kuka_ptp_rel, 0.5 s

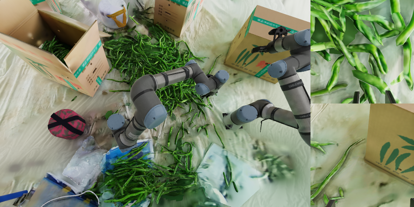R joints -72 -52 -113 -78 81 16, 368 -517 401, 47 -1 -88, 0 -100 1, 87. L joints -155 -117 -82 -71 90 -73, 165 -201 146, 0 -1 -100, 14 -99 1, 34. Camera -261 245 1196, 35 -6 -93, -7 -100 4

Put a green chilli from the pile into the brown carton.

L: PTP_REL {A1 -0.68, A2 -8.20, A3 6.79, A4 1.41, A5 0.00, A6 -0.68}
L: GRIP(34.4)
